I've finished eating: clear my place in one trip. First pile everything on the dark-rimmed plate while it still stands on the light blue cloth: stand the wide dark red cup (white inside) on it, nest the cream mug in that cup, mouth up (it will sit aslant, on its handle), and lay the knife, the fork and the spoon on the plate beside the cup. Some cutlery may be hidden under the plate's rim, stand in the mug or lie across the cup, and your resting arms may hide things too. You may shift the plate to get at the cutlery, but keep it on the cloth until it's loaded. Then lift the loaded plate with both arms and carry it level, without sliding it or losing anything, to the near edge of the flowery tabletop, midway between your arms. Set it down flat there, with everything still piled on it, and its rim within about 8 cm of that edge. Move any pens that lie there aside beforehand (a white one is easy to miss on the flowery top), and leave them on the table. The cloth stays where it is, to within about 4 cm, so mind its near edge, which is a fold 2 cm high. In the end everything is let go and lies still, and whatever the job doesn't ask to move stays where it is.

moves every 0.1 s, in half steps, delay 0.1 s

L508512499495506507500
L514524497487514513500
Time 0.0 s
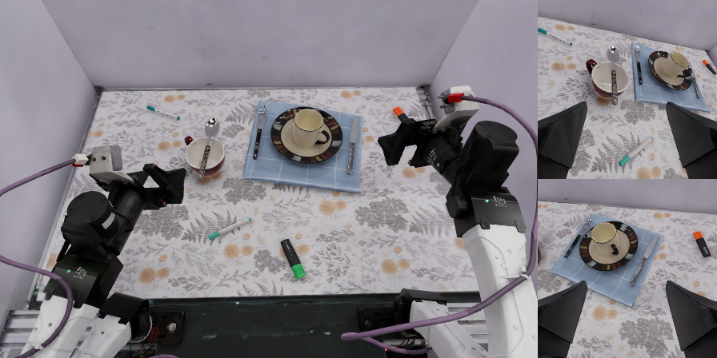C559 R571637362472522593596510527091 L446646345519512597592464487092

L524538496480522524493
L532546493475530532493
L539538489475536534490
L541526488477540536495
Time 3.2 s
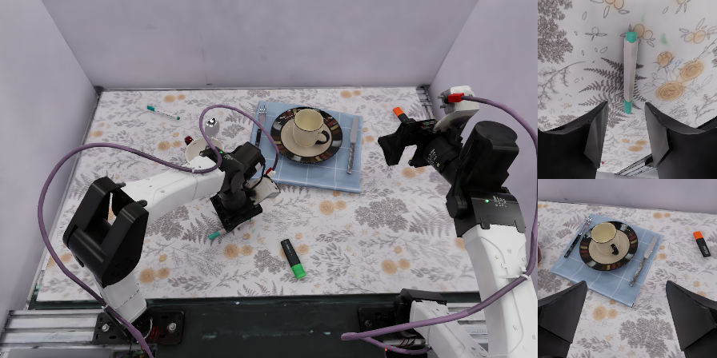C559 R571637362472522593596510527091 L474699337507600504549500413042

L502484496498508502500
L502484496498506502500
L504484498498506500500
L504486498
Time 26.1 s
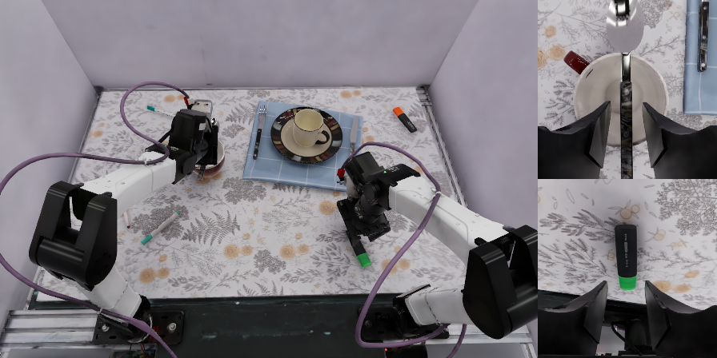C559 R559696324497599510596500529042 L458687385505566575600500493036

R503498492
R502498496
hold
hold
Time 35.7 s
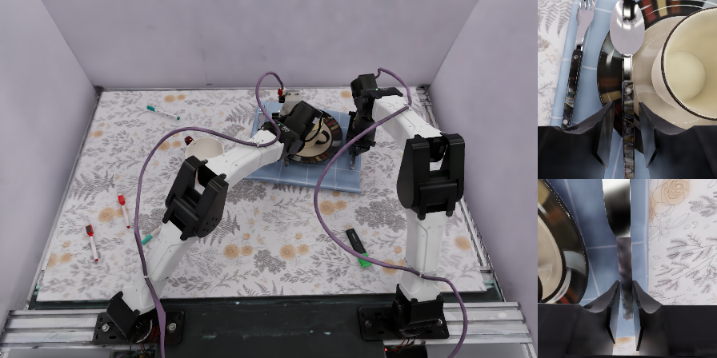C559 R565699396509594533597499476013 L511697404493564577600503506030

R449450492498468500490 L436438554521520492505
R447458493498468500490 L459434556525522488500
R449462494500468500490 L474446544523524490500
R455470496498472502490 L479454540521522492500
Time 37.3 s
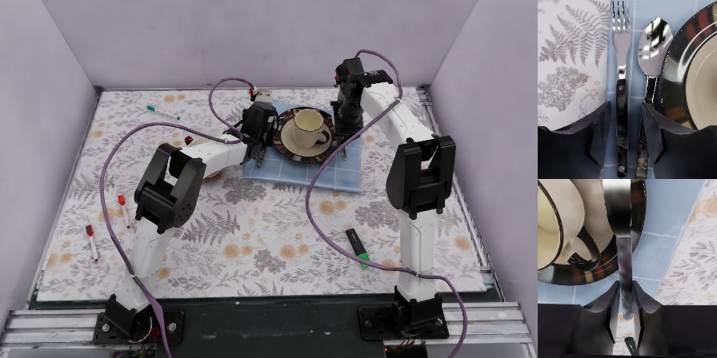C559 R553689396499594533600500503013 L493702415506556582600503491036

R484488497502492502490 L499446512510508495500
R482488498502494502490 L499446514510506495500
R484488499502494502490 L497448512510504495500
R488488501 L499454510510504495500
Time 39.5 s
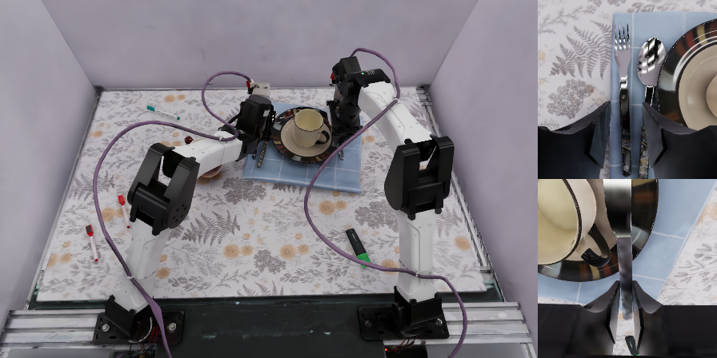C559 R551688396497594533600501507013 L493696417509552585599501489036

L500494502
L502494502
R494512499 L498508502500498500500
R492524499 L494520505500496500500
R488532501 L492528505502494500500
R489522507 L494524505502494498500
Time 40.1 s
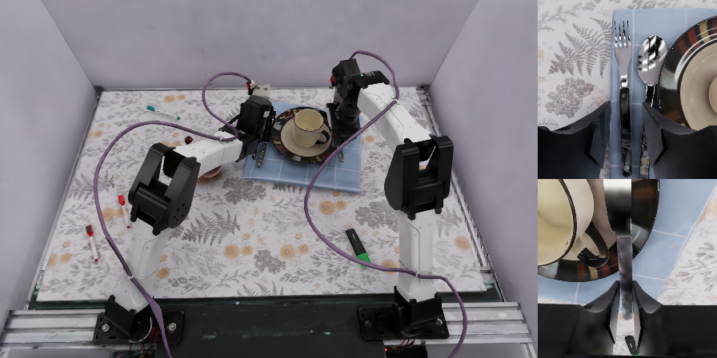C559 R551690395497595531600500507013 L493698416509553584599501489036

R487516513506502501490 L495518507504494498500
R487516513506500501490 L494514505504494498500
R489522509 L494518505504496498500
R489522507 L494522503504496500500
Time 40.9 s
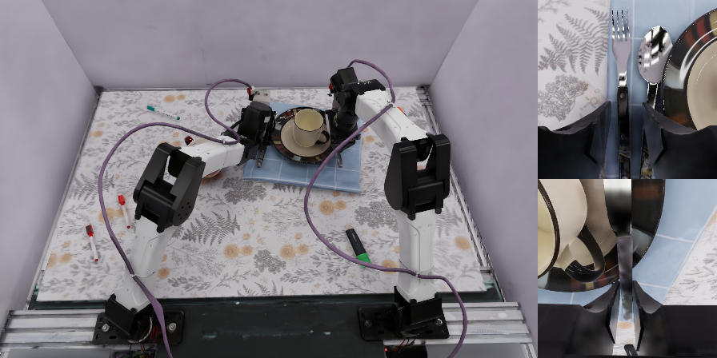C559 R551696395497595531600500507013 L493703417509553584599501489036

R487504509 L492510499
R487502509 L492508499
R489502507 L492508499
R490502505 L492510499
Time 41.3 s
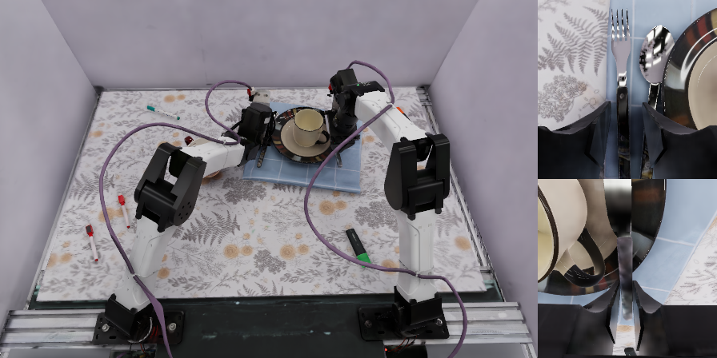C559 R551696395497595532600500507013 L493704417509553585599501489036

R492502503 L492508499
R494502501 L494504501
hold
hold
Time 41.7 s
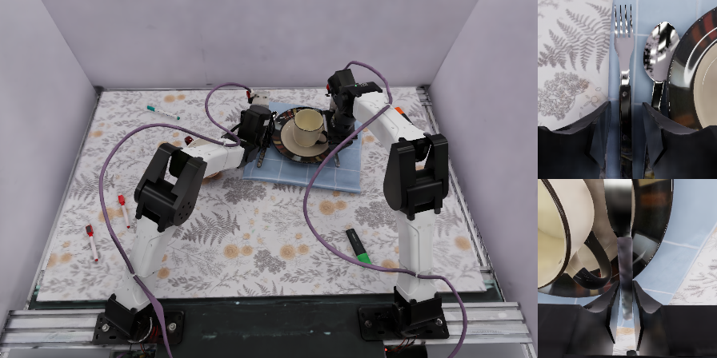C559 R549697396497594533600501508013 L492705417508552585600501490036

hold
hold
hold
hold
R504500500500502498515 L500500500498500500464
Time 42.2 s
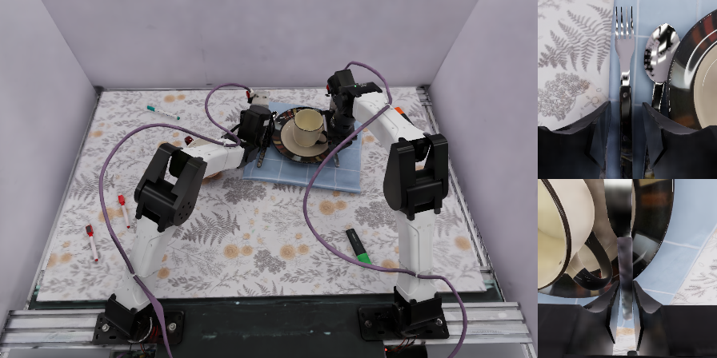C559 R549697396497594533600501507013 L492705417507552585600501491036

R502500500500500498515 L500502500498500500464
R502500500500500498513 L500500500498500500477
L500502498498500500488
L500500500498500500488
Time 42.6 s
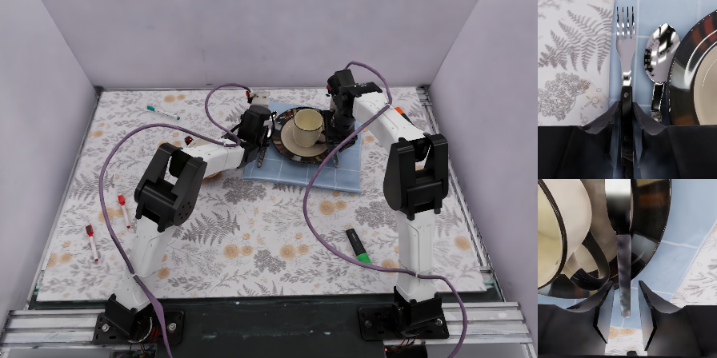C559 R550697396498594534600500507027 L492705417507552585600501491013

L500502498498500500488
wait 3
R501480494 L500478500
R503460488 L500456500
R504438480 L500432500
R506414477 L500408500
R502400482508500503500 L510390495504498498490
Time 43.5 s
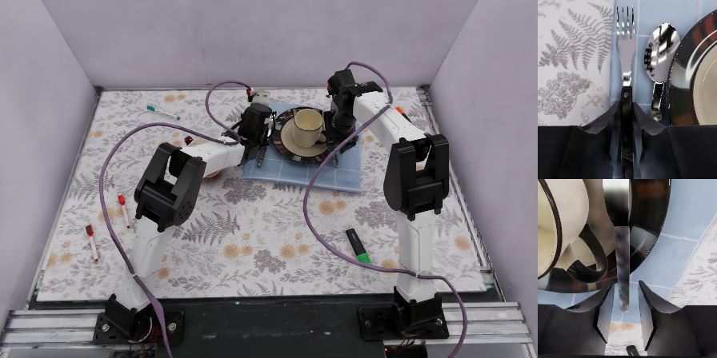C559 R550695394498595531600500507027 L492704417506554584600502491014

R503398484512498503500 L519374492508496497490
R499420490519496506500 L549376484512492495490
R494440499527494508500 L572382478515488493490
R492464503525494506500 L580398473517490492490
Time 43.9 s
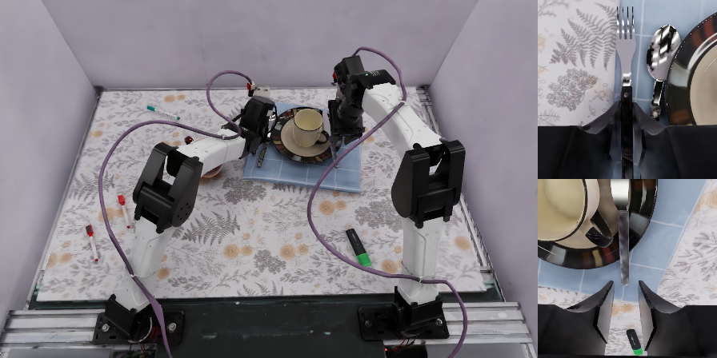C559 R551682392497593538600501507027 L492699415503558582600504494014

R486474519533492509500 L580416469515488493490
R477474540543490512500 L564430474514486495490
R472472567551488514506 L553436481512482495490
R464460592558486515506 L553448483512482495490
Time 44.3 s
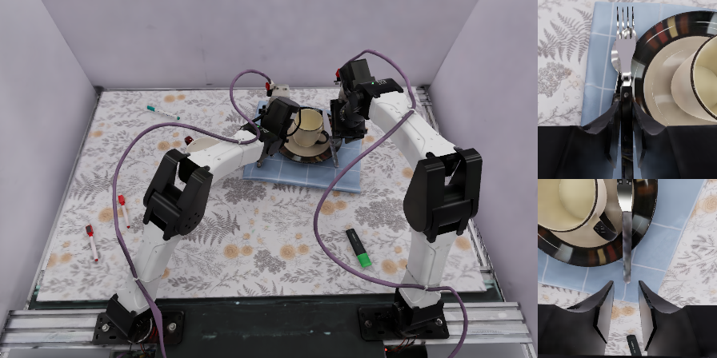C559 R550680391493587548600503509028 L505691410501555583600503497014

R464458590549488514505 L537472487508486497490
R462462592545488512500 L521488488504492500490
R463470584537488511500 L505490493504494500490
R465476581533488509500 L502482502506496499490
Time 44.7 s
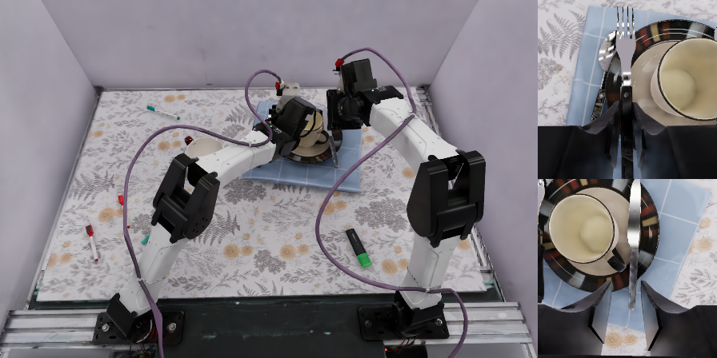C559 R547675402488575565599505512033 L510689408498554584600502502014

R467486577529488508500 L504476504508496497490
R468492573525490506500 L505476506508496497490
R470494567521490506500 L505476506506498497490
R473490557519490506500 L506478503506498497490
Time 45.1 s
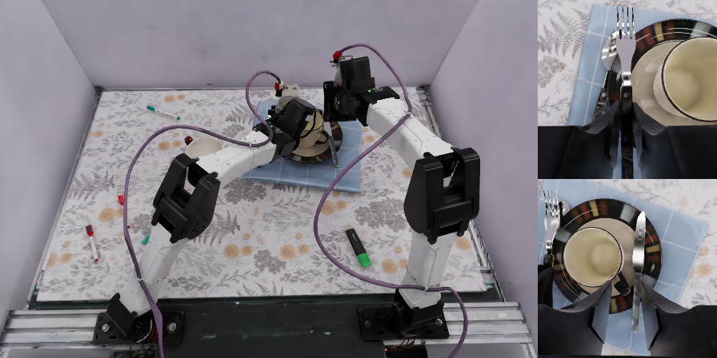C559 R544674409485567573599506515033 L510689408496553584600502504014

R476488550517492507500 L508480503
R478488544516492505500 L506488501
R478490544514492505500 L506492499
R478492544514492505500 L506496497
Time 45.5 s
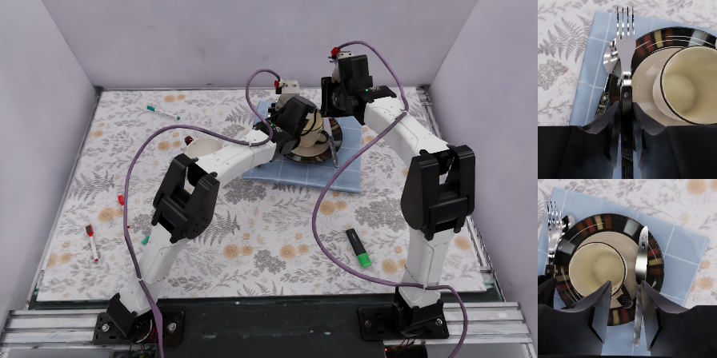C559 R543673413483563576598507516033 L510687408495552585600502505014

R478494544514492505500 L506496497
R480496542514492503500 L504496500
R481496536512492503500
R483496530510492503500
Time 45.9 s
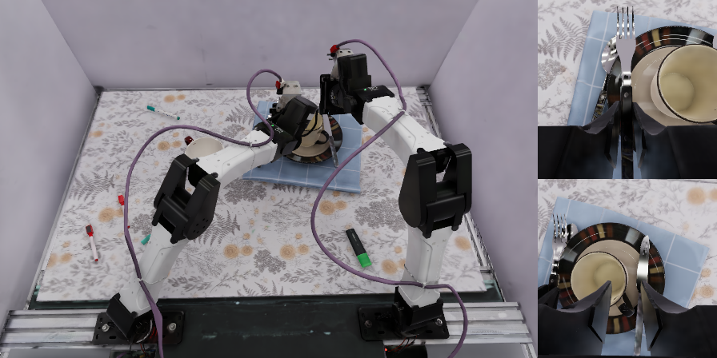C559 R542673416483561577598507517033 L510687408495552585600502504014

R484494525508492503500
R484496525508492503500
R486496523508492503500
R486498523508494501500
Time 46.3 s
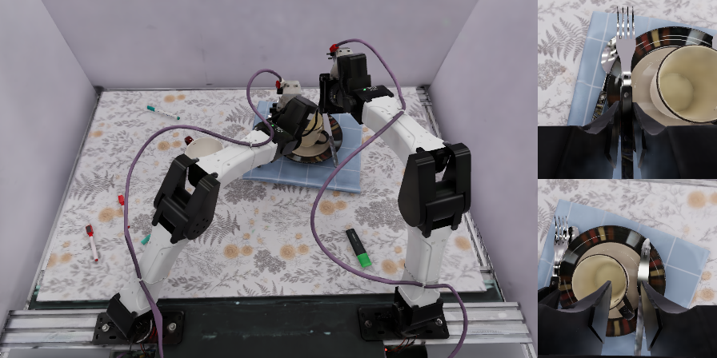C559 R541672417482560578598507517033 L510686408496552586600502504014

R490498521506494501500
R493498515
R495498507
hold
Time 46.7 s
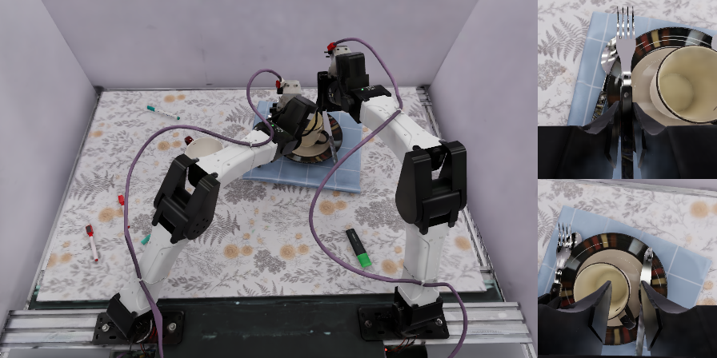C559 R540672420480558579598507520033 L511686408496552586600502504014

hold
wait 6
R500516498 L506522499
R498532498 L510542497
R498534498 L510542499
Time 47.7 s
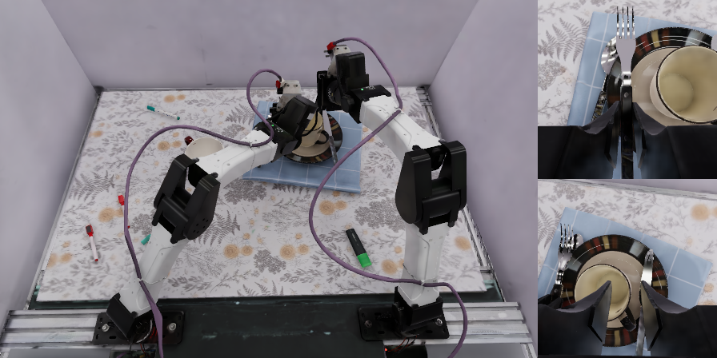C559 R540672420479557580598507521033 L511686408496551586600501504014

R495550494 L506560495
R495556494 L503578492494500505490
R493560495 L499588488493500507490
R496560496 L499590488493502507490
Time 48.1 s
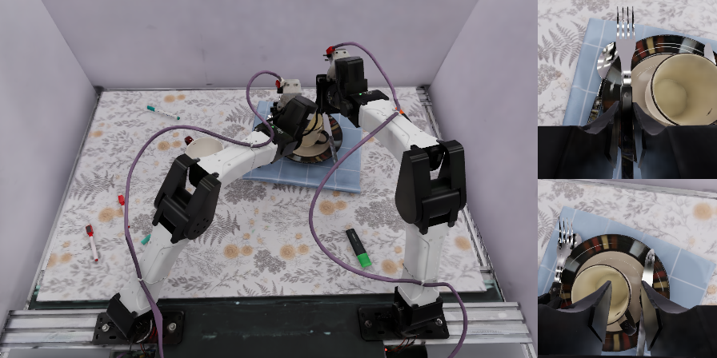C559 R539676420479556580598507521033 L512687410497549587600498504014

R496548496 L499576486493502507490
R498544496 L499562488494502505490
R498540496 L501550488494502505490
R497544494 L499548488494502505490
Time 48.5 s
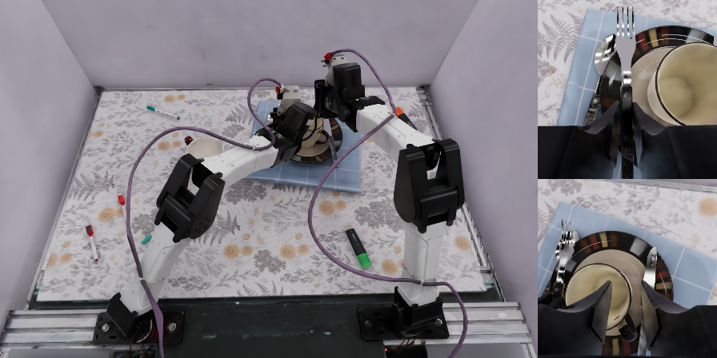C559 R539679420479556580597507521033 L512691410497549587600499504014

R499548494 L499548486493502507490
R499550492 L497550486493502507490
R499548492 L497546486493502507490
R499540492 L499536488494500505490
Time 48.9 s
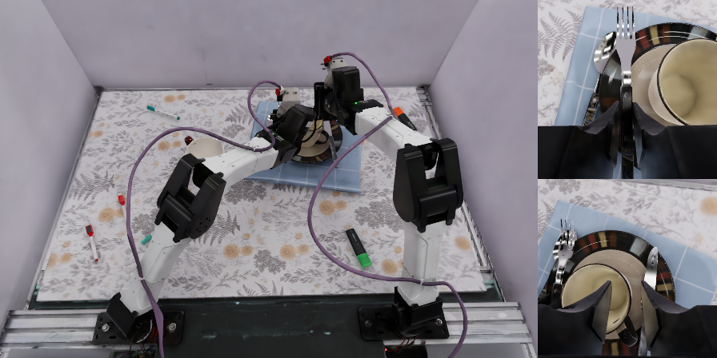C559 R539682421478555580597507521033 L511694409496550587600499504014

R499534492 L501518494
R499530492 L504500498
R499530492
R501532492494502499500
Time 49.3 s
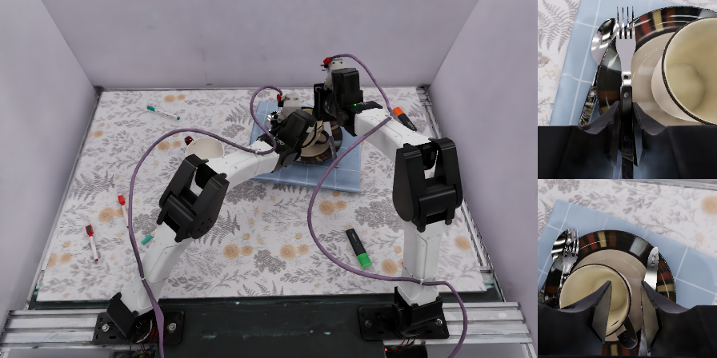C559 R539683421478555581597507521033 L512697408496551586600501504014

R501532490494502499500
R501530492494502499500
R501520494
R502506500
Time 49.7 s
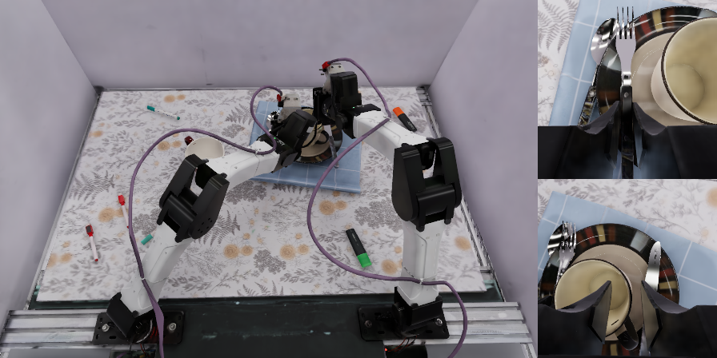C559 R539686420478557579597507522033 L512697408496551586600501504014

R502498502
R502496502
R502496502
R502496500
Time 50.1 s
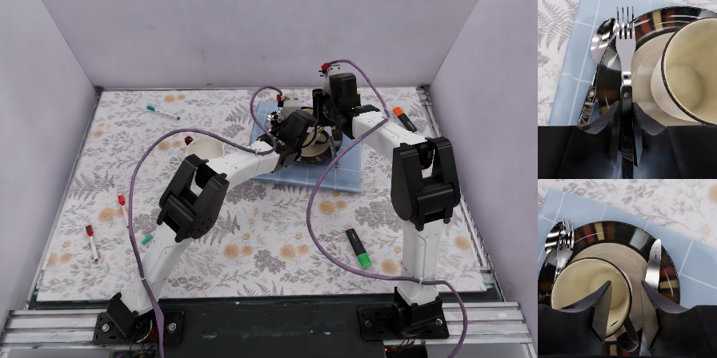C559 R539687419479558579598507521033 L512697408496551586600501504014

R500496500
R500496500
R500496500
R500496500
R500496500
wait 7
R500498500500500500467 L500498502500500502514
R500496500500500500467 L500498502500500502514
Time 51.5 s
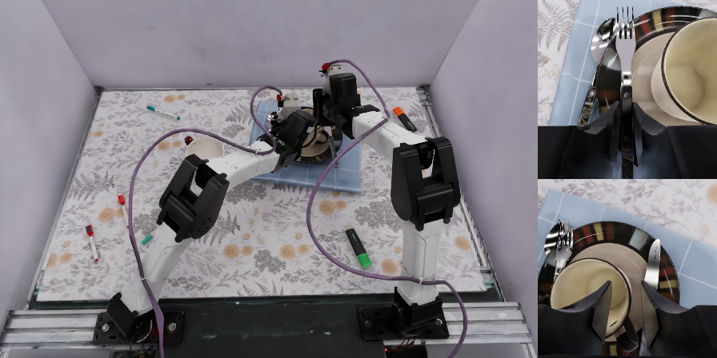C559 R539687420480558579598507520027 L512697408496551586600501504014

R500496500500500500479 L500498502500500500513
R502498500500500500493
R500498500500500500493
R500498500500498500493
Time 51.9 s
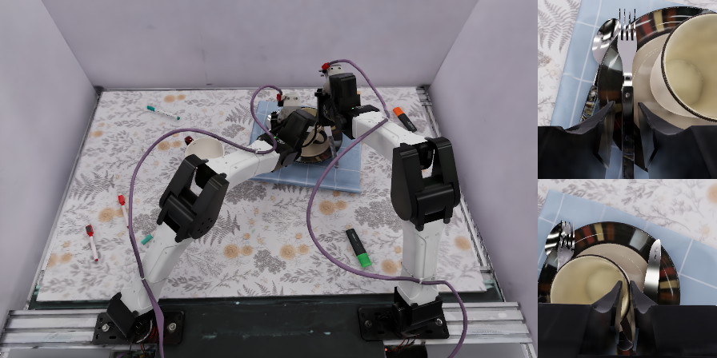C559 R539687420479557579598507520008 L511697408495552586600501505026

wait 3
R500476500 L500482496
R500454500 L499464490
R500428500 L497442484
R500404500 L496418478
R499378508508500503493 L496394476
R499356514514500505493 L496372476505502493500
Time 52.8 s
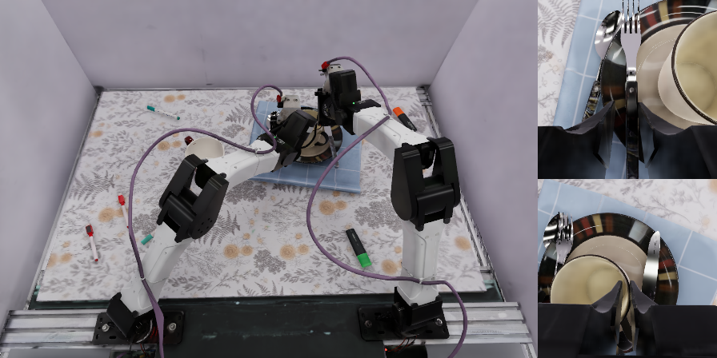C559 R539686417481563575598506520008 L510698406494554584600504504026

R523352512516502505493 L486384483503510492500
R547356506516502505493 L477412486497516494500
R556372501516502505493 L473444488493520495500
R576390501516504505493 L461482487486524501508
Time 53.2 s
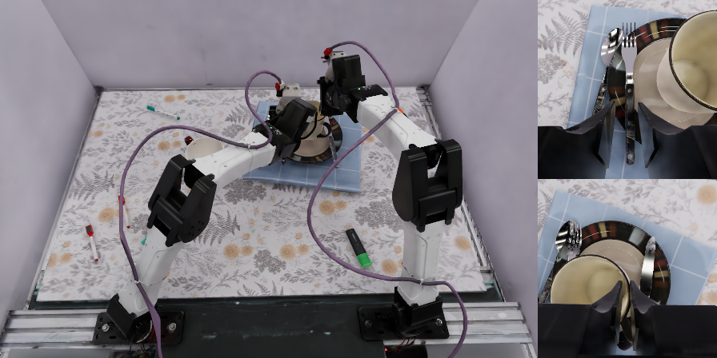C559 R541676417481564575598506519008 L510685405499553585600501501026

R587402502518504504493 L453504488482524504508
R589412502519504506493 L455506488482528504506
R562424501518500504493 L471492487488524501500
R560438497516500505493 L479480484492524499500
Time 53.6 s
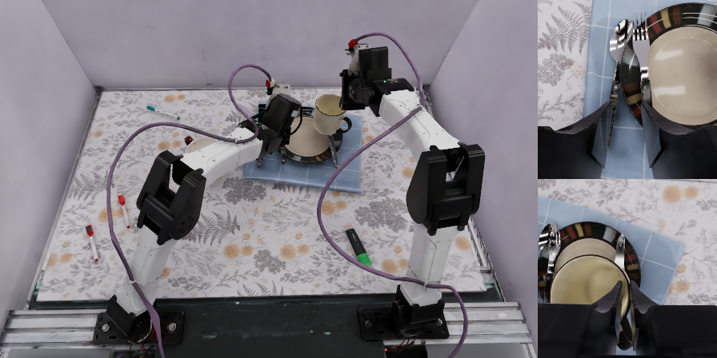C559 R555670417485563576599506514008 L503689405504560580600503493034

R558448495516498505493 L485472485494522497500
R558454495514498505493 L482474483494520497500
R540446502518496504493 L483474489496516496500
R539434511522498504493 L479478488494516499505
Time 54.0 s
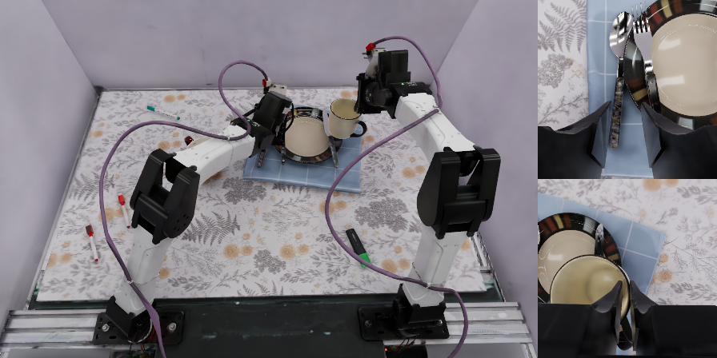C559 R565672414487565574599507512008 L501689405510563577599502486034

R533432511522498504493 L479480486494516499505
R531432509524496504493 L479482484494516499500
R521432512524496504493 L480478484496514498500
R519436510522496504493 L487474485498510498500
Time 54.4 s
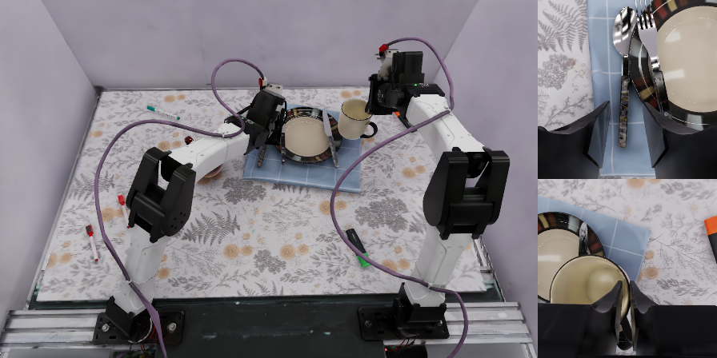C559 R572672413488565575599507510008 L499691405513566574598502481038

R515434515522496504493 L493470485500508498500
R517436515522496504493 L495470484500508498500
R517436513522496502493 L493468487502506498500
R519436512522498502493 L493468487502506498500
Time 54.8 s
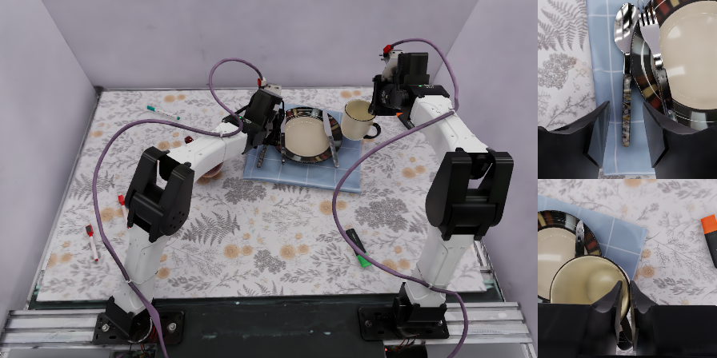C559 R574672413487565575599507510008 L498691405514567573598502479038

R519436512522498502493 L493470491
R511434513522496502493 L496478496
R505434516522496502493 L496494498
R501434516522496502493 L498510498
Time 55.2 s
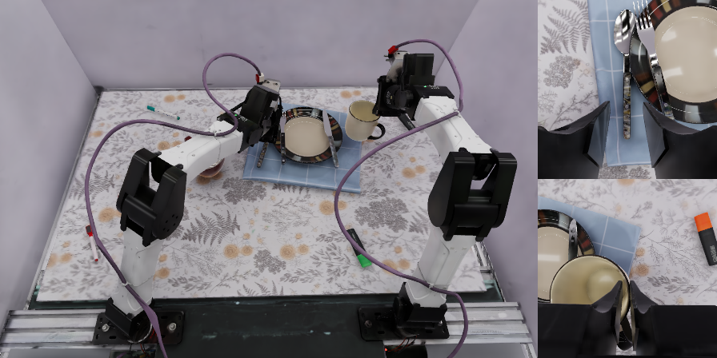C559 R577672412488565575599507510008 L498685403517565574597501477038

R499434516522496502493 L500516498
R499434516522496502493 L502510500
R499434516522496504493 L502508502
R499438514522496502493 L500508502
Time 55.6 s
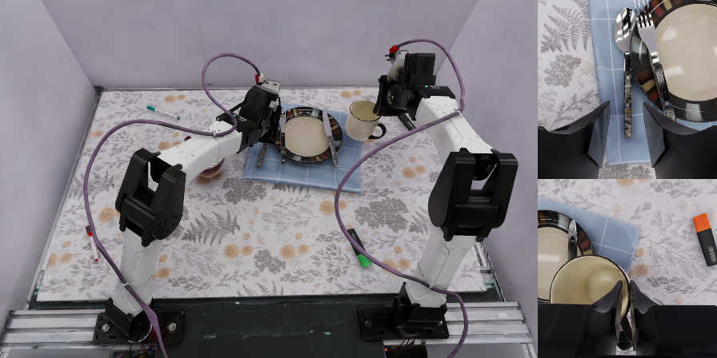C559 R577671413488564576599507510008 L497686403517566573597501477038

R499452512518498502493 L502508502
R501474508510500501493 L502508502
R500500504 L502508502
R500520500 L500508502
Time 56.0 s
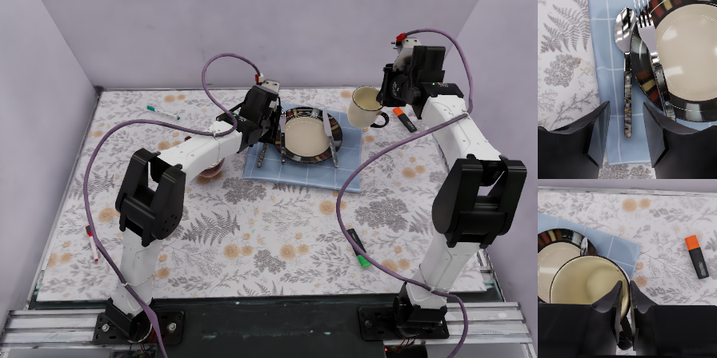C559 R576661415486555582599507513008 L497686403517566573597501477038

R500522498494500501493 L500508502
R500522498494500501493 L502506502
R500522500494500501493 L502506502
R502520500 L502506502
R500518500 L502506502
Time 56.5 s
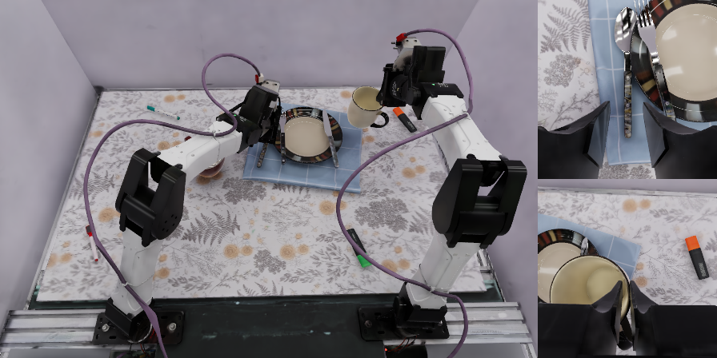C559 R576662415486555582599507513008 L497686403517566573597501477038

R502518500
R500518500
R500516500 L502494502
R500510498 L502494502
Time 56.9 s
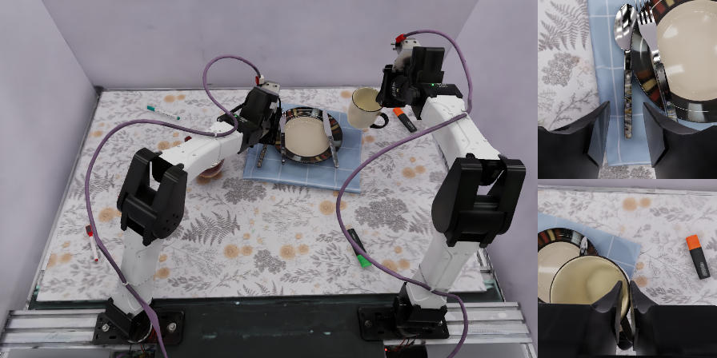C559 R576663415486556581599507513008 L497688403516567573597501477038

L502494502
L502494502
L502494502
L502494502
L502494502
L500514498
L499536494
L499556492502498498500
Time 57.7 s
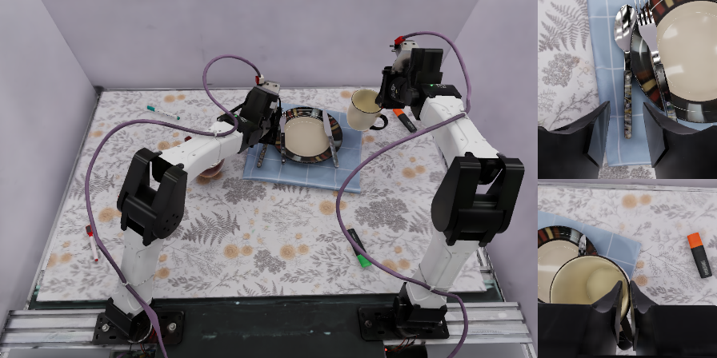C559 R576664415486557581599507512008 L497687403517566573597501477038

L497574488
L495572490
R500496500 L498562496
R500496500 L498544496
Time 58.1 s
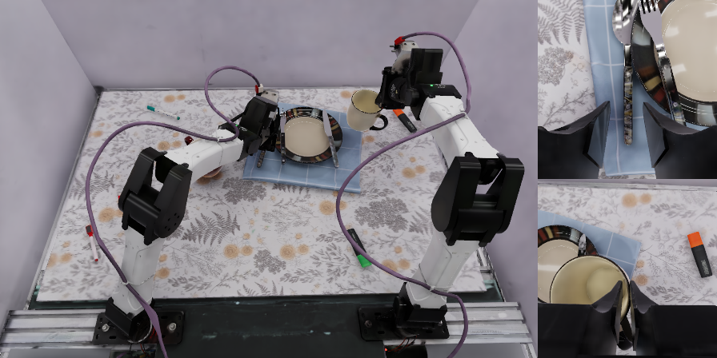C559 R576664414486557581599507512008 L497695402517566573597501477038

R500496500 L498538496
R500496500 L495536494
R500496500 L495540492
R500496500 L493546491
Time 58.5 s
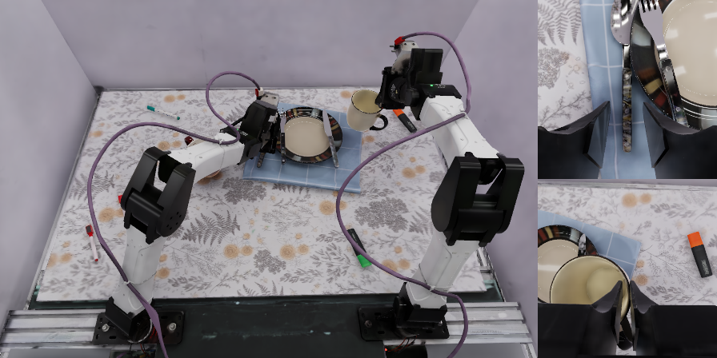C559 R576664414486557581599507512008 L498697403517564574597500477038

R500496500 L493548489
R500496500 L493546491
L493540489
L493534491
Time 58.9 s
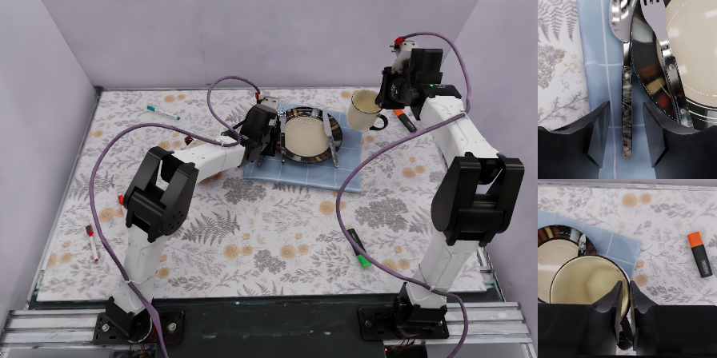C559 R576664414486557581599507512008 L498701403517565574597500477038

L493528489
L493526489
L493526489
L493528489
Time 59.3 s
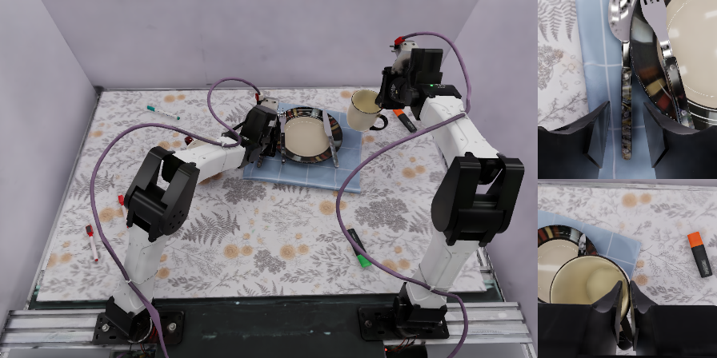C559 R576664414486557581599507512008 L498701403518564575597500477038

L493524489
L495514494
L498504498
hold
